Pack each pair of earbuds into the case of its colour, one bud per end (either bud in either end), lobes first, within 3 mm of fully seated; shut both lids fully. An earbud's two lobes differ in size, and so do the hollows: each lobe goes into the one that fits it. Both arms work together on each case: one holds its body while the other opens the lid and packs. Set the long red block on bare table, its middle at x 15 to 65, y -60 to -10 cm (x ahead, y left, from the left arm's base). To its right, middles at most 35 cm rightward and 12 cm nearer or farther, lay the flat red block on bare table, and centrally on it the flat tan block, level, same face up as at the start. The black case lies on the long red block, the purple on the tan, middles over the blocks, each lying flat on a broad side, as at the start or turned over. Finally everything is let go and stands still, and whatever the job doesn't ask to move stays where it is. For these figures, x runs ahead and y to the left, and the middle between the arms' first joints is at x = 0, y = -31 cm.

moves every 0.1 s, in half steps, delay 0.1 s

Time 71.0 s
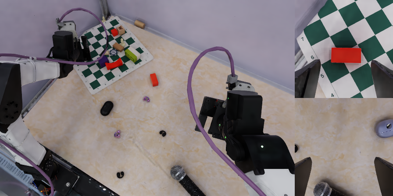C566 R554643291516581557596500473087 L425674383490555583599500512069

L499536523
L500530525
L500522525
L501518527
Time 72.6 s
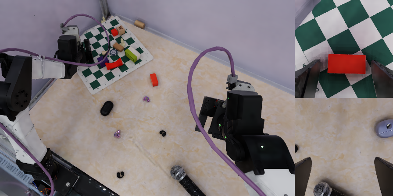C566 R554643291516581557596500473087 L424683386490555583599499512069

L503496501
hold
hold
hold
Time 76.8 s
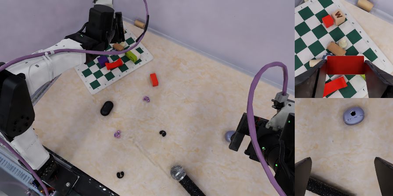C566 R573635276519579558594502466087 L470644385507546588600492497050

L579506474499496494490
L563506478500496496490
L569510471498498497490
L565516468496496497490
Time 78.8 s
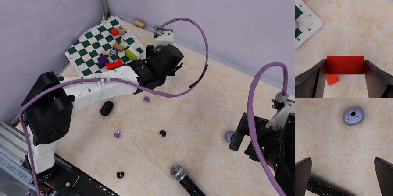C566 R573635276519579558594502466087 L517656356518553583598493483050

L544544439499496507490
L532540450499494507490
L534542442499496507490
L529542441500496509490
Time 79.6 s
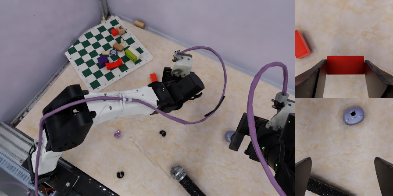C566 R573635276519579558594502466087 L530665338520555581597498478050

L508560470505492504490
L502552478505492504490
L500552484504492503490
L496546489505494502490
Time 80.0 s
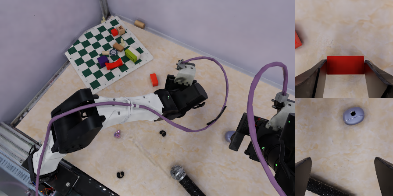C566 R573635276519579558594502466087 L532671335518556581597500478050

L493548495505492502490
L488550495504492503490
L484554493503492505490
L481554490503492505490
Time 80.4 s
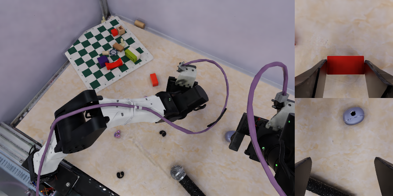C566 R573635276519579558594502466087 L534673335520555581597498478050

L479554491503494505490
L479556491503494505490
L481552490501494506490
L481546490501494506490
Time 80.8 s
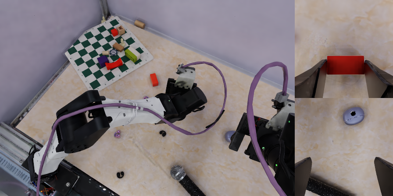C566 R573635276519579558594502466087 L534676335520554582597498478050

L481542490501494506490
L481536490501494506490
L481536490501494506490
L479536491502494508490
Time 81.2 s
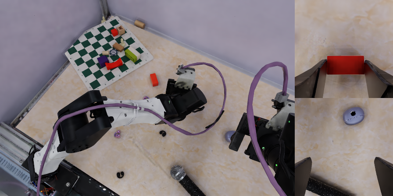C566 R573635276519579558594502466087 L534677335520554582598498478050

L481534490501494506490
L486524492503496505490
L495508496
L500494500
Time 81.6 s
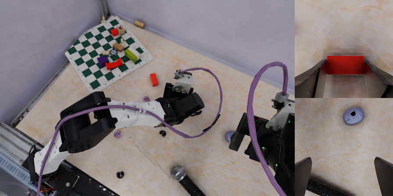C566 R573635276519579558594502466087 L531682333516555582598502480050

L504492503
L502494503
L501496502
L501496502
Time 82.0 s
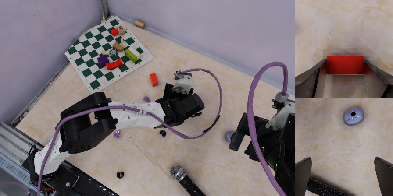C566 R573635276519579558594502466087 L531682333515554583598502481050

L501496502
L501496502
L501496502
hold
L501496502
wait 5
L502496499
L502496499
L502498499497500499524
L502496499499500498524
L502498499499500498522
L503496498
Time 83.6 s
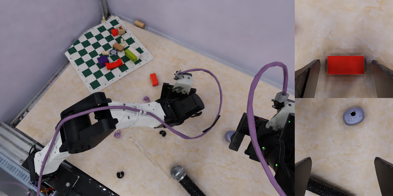C566 R573635276519579558594502466087 L531682333515554583598502481071

hold
L502496499
hold
L502496499
L503496501
L503496501
L503496501
L504496500
L504496500
L503496501
L503496501
L503496501
L503496501
L503496501
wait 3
L500478500
L500456500
L500432500
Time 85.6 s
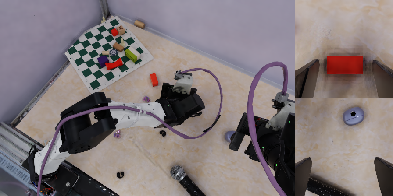C566 R573635276519579558594502466087 L531682333516554583598501481072

L500412500
L496400505500500500491
L491400509498500501491
L473436533491504509493
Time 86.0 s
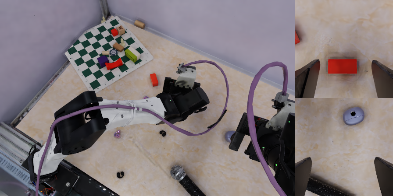C566 R573635276519579558594502466087 L533670334517553583598500481068

L456472552485508515500
L439502575482510521500
L446514560486508519500
L453512556486512519500
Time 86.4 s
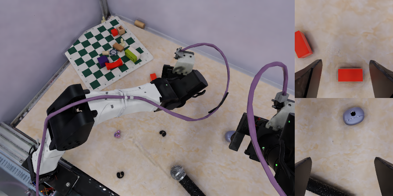C566 R573635276519579558594502466087 L528663342515558580598501481064

L461512549486518517500
L459516557484522516500
L465518547487518514500
L453518556487516514500
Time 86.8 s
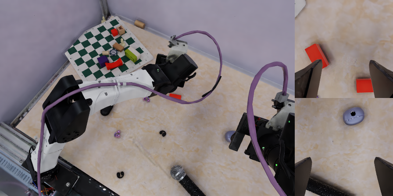C566 R573635276519579558594502466087 L522664351516564575597504476064

L455520555486518512500
L451522560484520513500
L464522546488518511500
L455526550488518511500
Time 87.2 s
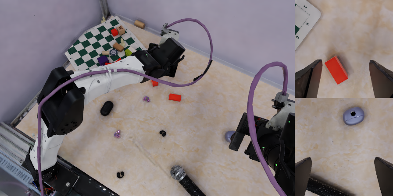C566 R573635276519579558594502466087 L515663360517568571596505472064

L451536548486520512500
L442540553484524513500
L455538543486520512500
L450540546487520510500
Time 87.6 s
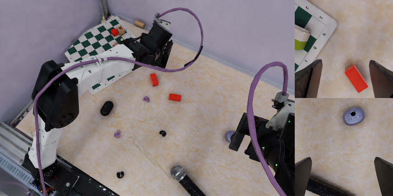C566 R573635276519579558594502466087 L507662369520571568594505467064

L448544543487522510500
L441548547485524511500
L454546537487520510500
L447544541488520507500
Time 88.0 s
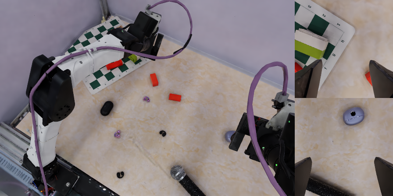C566 R573635276519579558594502466087 L498661376523573564592504462064

L445544537488522507500
L438542544487526505500
L452540536490520506500
L445540537491520505500
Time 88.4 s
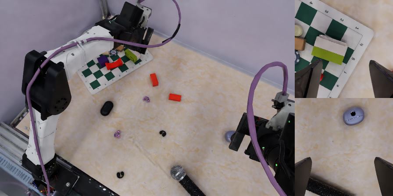C566 R573635276519579558594502466087 L489661383526575561590503457064

L444540531492522502500
L437540535492526502500
L452538529492522502500
L442536532494522501500
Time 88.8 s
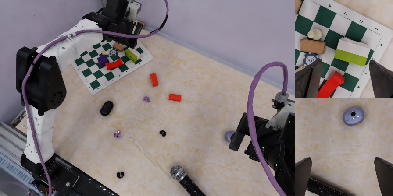C566 R573635276519579558594502466087 L480661389530576558588502452064

L443536529496524500500
L443536525495526498500
L447536525495522498500
L461550520495518498500
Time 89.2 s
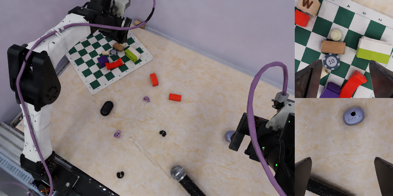C566 R573635276519579558594502466087 L470660394534575557585501447064

L481564511496518500500
L495574503494516501500
L498576501496516500500
L494578501494512501500
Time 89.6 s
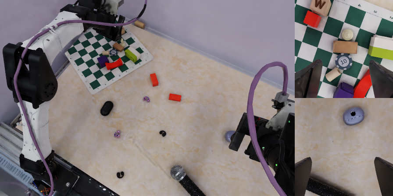C566 R573635276519579558594502466087 L465660397537574556583501444064

L488582500494510501500
L487582501494510501500
L487582498493510499500
L488582500491510500500
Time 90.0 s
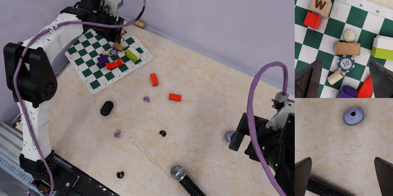C566 R573635276519579558594502466087 L464663398538574556582501443064

L492576498491508500500
L494572497492508502500
L497566495494508501500
L499560494494508501500
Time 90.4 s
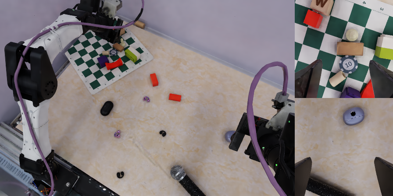C566 R573635276519579558594502466087 L463665398539574555582500442064

L498560492494508501500
L497560490492506502500
L497556490492506502500
L497542495494504501500
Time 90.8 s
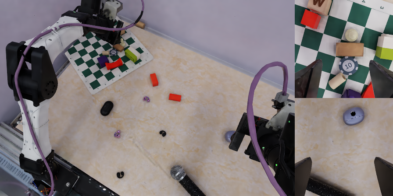C566 R573635276519579558594502466087 L463669398540574554580500441064

L499518498
hold
L502486503
L501488502
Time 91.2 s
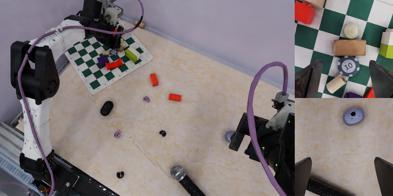C566 R573635276519579558594502466087 L463674397540576551580499439064

L500490500
L500490500
L500490500
L500490500
L500490500
L500492500
L500492500
L500492500
L500492500
L500492500
L500492500
L500492500
L500492500
L500492500
L508506502
L516514505
L520520507
L523528508
L519534510
L522540511
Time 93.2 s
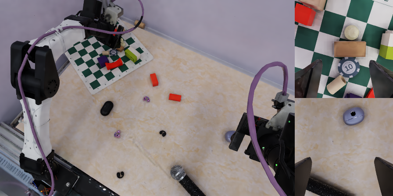C566 R573635276519579558594502466087 L463674398540575552579499439064

L519544510
L516552507
L513560507
L512566505495496503500
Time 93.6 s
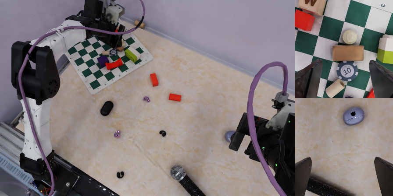C566 R573635276519579558594502466087 L465673399541574553579500439064

L511566503495496503500
L509564500493496504500
L509560500493498504500
L508560498493498504500
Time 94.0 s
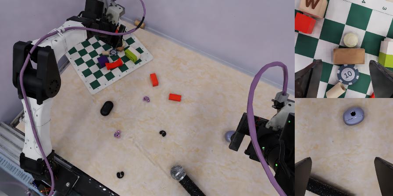C566 R573635276519579558594502466087 L465674400541573554579500439064

L508560498493498504500
L508560498493498504500
L507554496492498502500
L504538495494498501500
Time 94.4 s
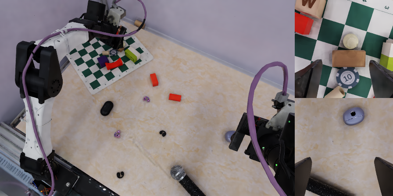C566 R573635276519579558594502466087 L466678400540574553580500440064

L500512500
L497492504
L497488504
L498490501
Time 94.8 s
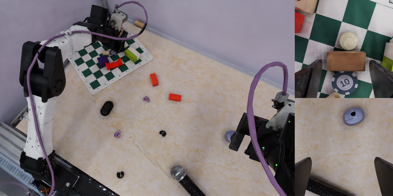C566 R573635276519579558594502466087 L466683399540576552580499440064

L498490501
L497492499
L497492499
L499492498
L502492499
L502492499
L500490500
L500490500
L500490500
L502490499
L502492499
L502492499
L500492500
L500492500500500500460
L500494500500500500460
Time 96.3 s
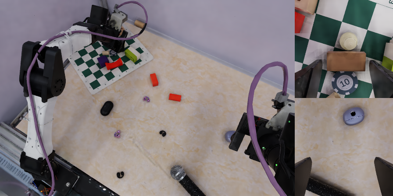C566 R573635276519579558594502466087 L466683399540576552580499440059

L500496500500500500460
L500498500500500500460
L500498500500500500460
L500498500500500500460
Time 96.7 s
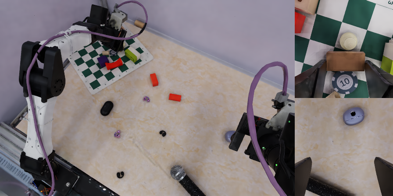C566 R573635276519579558594502466087 L466682399540576552580499440052

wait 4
L500468500
L498440501
L497412499
L497388504
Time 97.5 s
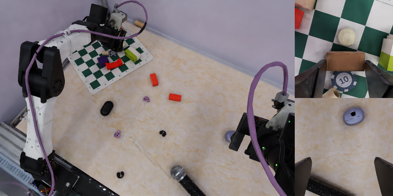C566 R573635276519579558594502466087 L466680398539577550580498440052

L505384497
L512392484500498500490
L535432469494496501490
L556468457490490503490
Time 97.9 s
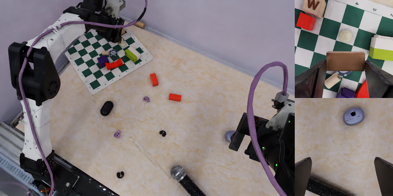C566 R573635276519579558594502466087 L466663397540575553580499441052

L576498444486488503490
L562508456489488504490
L555512458489486504490
L548510462491482505490
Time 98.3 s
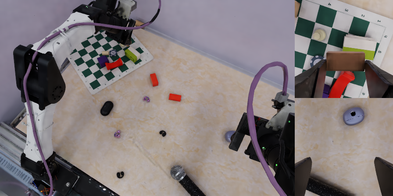C566 R573635276519579558594502466087 L479661389539578548581496441052

L550510458491478505490
L540508469494480506490
L550508458496484505490
L552510453496482505490
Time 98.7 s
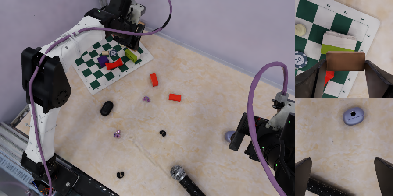C566 R573635276519579558594502466087 L486662383535581548584496446052

L553512447496480505490
L538512458496482505490
L540516453497482506490
L539520451495480507490
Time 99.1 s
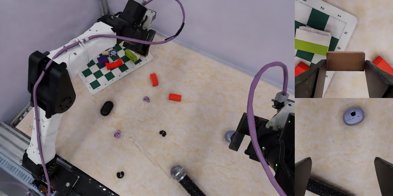C566 R573635276519579558594502466087 L496662375532582548587495450052

L543522442496478509490
L532518455498480508490
L535516448499480507490
L533518445499480507490
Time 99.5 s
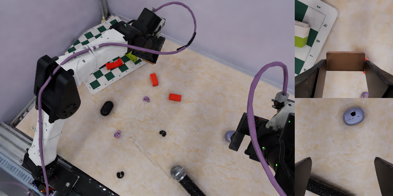C566 R573635276519579558594502466087 L505663366528583548589496455052

L537518438500478509490
L527514453502480508490
L530514447504480507490
L526514444504480507490
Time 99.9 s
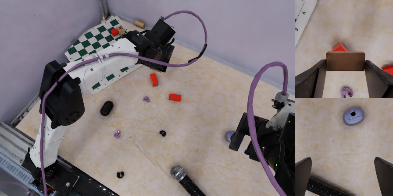C566 R573635276519579558594502466087 L512663357524583549592497460052

L528514436507478508490
L521512452507480508490
L523510446508480507490
L520510445508480507490
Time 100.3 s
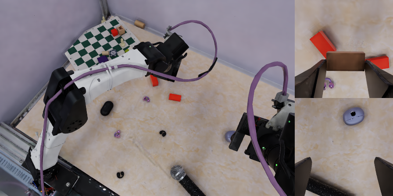C566 R573635276519579558594502466087 L519664347521583552594498465052

L522510437510478506490
L514510451510480506490
L514508444512480505490
L511508446512480505490
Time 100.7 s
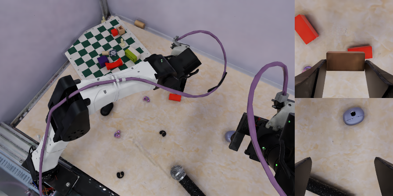C566 R573635276519579558594502466087 L525664337519581555595498470052

L509506447514480504490
L508504452514482504490
L500506470512484505490
L491520489510486506490
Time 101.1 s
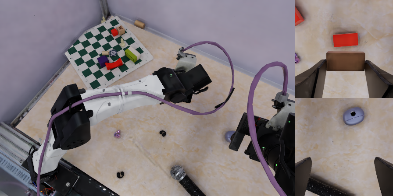C566 R573635276519579558594502466087 L530663327518579559596498474052

L488530502510486506490
L487538505509488509490
L493534508510490506490
L499532510511492503490
